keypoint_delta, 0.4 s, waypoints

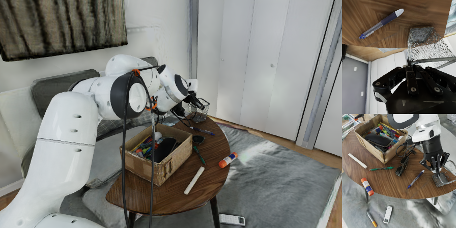R 143 480 1003, 58 73 37, -42 -11 90, 5. Camera 583, -2 45 89, 100 5 0

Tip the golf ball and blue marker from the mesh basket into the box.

R501504502503494510506495501
